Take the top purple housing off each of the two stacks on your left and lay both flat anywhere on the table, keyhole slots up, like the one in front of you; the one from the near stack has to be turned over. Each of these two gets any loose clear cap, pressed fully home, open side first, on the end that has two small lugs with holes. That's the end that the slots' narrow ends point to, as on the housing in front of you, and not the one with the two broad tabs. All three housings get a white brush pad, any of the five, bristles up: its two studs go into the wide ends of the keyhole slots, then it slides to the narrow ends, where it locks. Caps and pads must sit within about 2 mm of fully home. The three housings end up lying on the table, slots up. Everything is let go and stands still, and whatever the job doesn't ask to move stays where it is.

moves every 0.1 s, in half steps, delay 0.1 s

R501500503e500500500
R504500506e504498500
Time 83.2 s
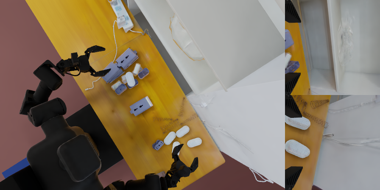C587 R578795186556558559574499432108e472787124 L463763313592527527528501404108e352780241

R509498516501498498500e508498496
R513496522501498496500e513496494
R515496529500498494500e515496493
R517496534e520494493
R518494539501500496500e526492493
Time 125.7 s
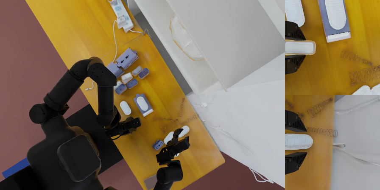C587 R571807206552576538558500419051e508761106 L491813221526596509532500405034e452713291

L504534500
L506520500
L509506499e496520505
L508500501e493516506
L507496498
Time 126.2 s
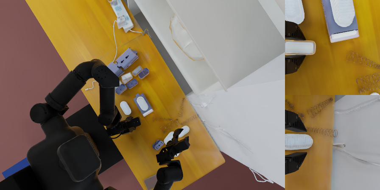C587 R571807206552576538558500419051e508761106 L490821221525596509532500405034e453721290

L508494501
L508496501
L508496501
L506496500
L504496500
L503498499
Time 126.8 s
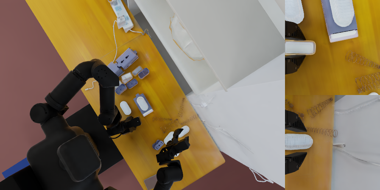C587 R571807206552576538558500419051e508761106 L491821221526596509533500405034e453721291

L502498501
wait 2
L500498500500500500521
L500498500500500500521
L500498500500500500518
L500498500500500500508
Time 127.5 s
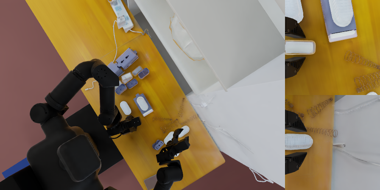C587 R571807206552576538558500419051e508761106 L491820221526596509533499406052e452720292

L496452499e488486515
L493406497e479460522
L498388499
L497394507500500496500
L492432555503492493506
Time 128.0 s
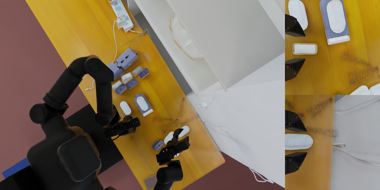C587 R571807206552576538558500419051e508761106 L489804222525596509534500406053e447714296

L486468595504488489506e425450551
L475494623508484490510e406456557
L475498629508484490508
L472504631507484492511
L472502631507484492508
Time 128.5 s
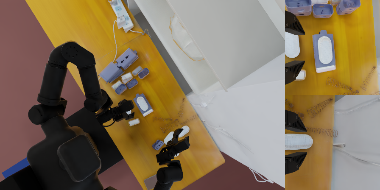C587 R571807206552576538558500419051e508761106 L486797248533593517544501410064e425705308

L470502630507482492510
L472502631506482489507
L473502629506482489510
L476502632506480489508
L478502633506482489511
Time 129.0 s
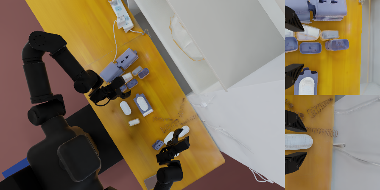C587 R571807206552576538558500419051e508761106 L478797285539587529558501419080e386711314

L478502633506482489508
L480500623505482491510
L481498613505484491507
L489496581503488493506
L493496553502492494500
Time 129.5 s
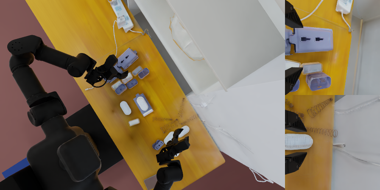C587 R571807206552576538558500419051e508761106 L473797312540583538568501427092e363727308

L499498525
L501500509
hold
hold
L501518503
L502536505
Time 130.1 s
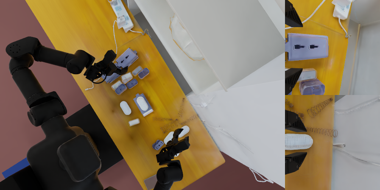C587 R571807206552576538558500419051e508761106 L473797317542582540569500428094e360730306

L497554503499498502500
L496560505
L495550502
L495536502499498504500
L498520499499498502460
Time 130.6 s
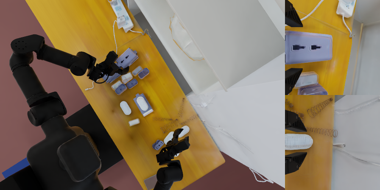C587 R571807206552576538558500419051e508761106 L474807318541581541570500429094e365725309

L496512499499500502460
L496508499499500502460
L498504499499500502460
L496504499499500502460
L496504499500500500460
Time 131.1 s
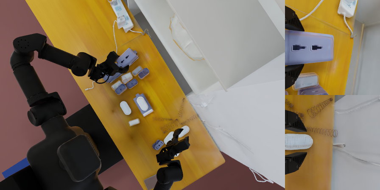C587 R571807206552576538558500419051e508761106 L474808318541582541571500429076e367723310

L498504499
L499504497
L497502497
L496502499
hold
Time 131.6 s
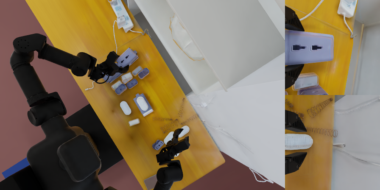C587 R571807206552576538558500419051e508761106 L474808319541581541571500429076e366724310

hold
hold
L500494500
L502486501
L514472514
L529462526
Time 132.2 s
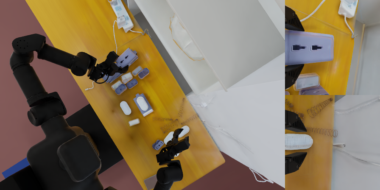C587 R571807206552576538558500419051e508761106 L473808318540583540571501429076e366724310

L528428528503502497490
L523402519504504495490
L522412510516530497490
L520436499529558502490
L512456496534568506490
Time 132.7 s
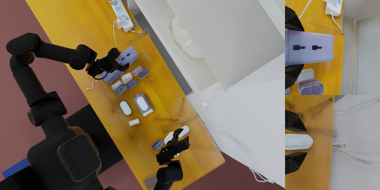C587 R571807206552576538558500419051e508761106 L476795319544582538557507418076e363726309

L512460496535572504490
L511460493537576505490
L511464489535568503490
L509470493522542500490
L507478488517538500490
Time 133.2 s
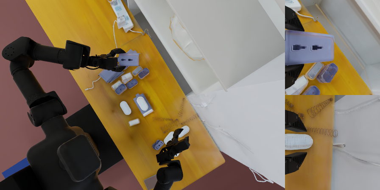C587 R571807206552576538558500419051e508761106 L478789317560575527497536407076e358731305

L507478494520534499490
L504478482528550500490
L505476481539570500490
L500478477544582502490
L493484478547584501490
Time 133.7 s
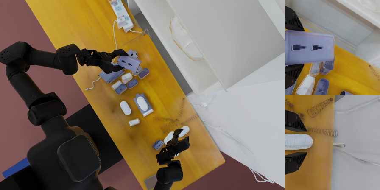C587 R571807206552576538558500419051e508761106 L480783313570570515458557430076e352733300

L494484487546576498490
L496480492545574493490
L501476492544574491490
L501476496543570488490
L504472495544572485490
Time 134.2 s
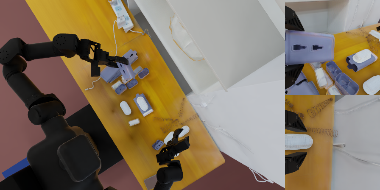C587 R571807206552576538558500419051e508761106 L479779307575566489434575501076e352730301

L505472493544572480490
L507468494542572479490
L504470491543570478490
L506468489542570473490
L505472487540572472490
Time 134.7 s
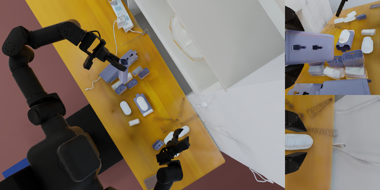C587 R571807206552576538558500419051e508761106 L479775302569561461478569569076e365721310

L506472485538572472490
L505474481535572468490
L505478476534572466490
L503486475533572463490
L500494472529572462490
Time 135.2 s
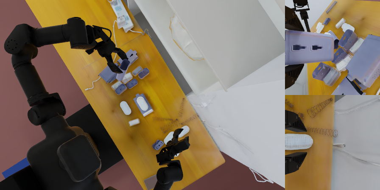C587 R571807206552576538558500419051e508761106 L480771299555559442541541581076e371717312

L497504475527572461490
L497508480526572460490
L499516487520556469490
L501524492515542476490
L501524498507522488490
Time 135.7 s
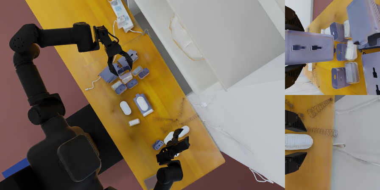C587 R571807206552576538558500419051e508761106 L479773293535559427589503545076e373718313

L501524503
L502512505
L503500503
L505496504
L505496504
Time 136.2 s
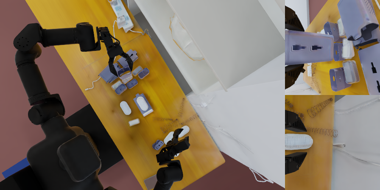C587 R571807206552576538558500419051e507761106 L479777293532559426592500539076e376718314

L503496503
L503496503
L503496503
L504496501
L502498501
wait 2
R502514501 L500516500
R505530504 L500534500
R502546505 L496548499
R502550505 L494550500
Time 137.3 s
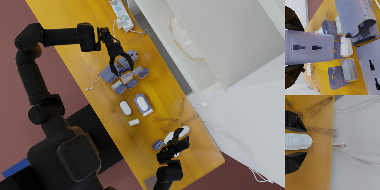C587 R572810206553576538558500419051e507762107 L480780294533559426592499540076e376719314

R501540503499498502500 L496544499
R499528502 L496538499
R500514500497500501460 L496530499
R498508499499500502460 L498526499
R501502498500500500460 L498522499
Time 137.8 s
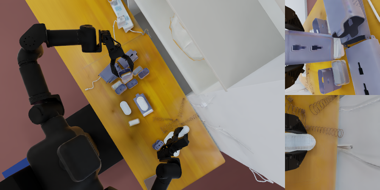C587 R572817207552577538559500419039e506763108 L479789294532559426592499540076e379720314

R501502498500500500464 L498520499
R501502498500500500464 L494520500500500504490
R501502498500500500464 L489524500500498506490
L485530501499498508490
L480536501499498508490
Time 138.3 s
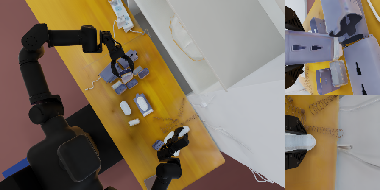C587 R572817207552576538559500419037e506763108 L480791293532559426592499539076e380720315

L476540502500498511490
L474538501500500511490
L475538499500500511490
L475538499500500511490
L489514500500500504490
L503492499500500500490
L501486498
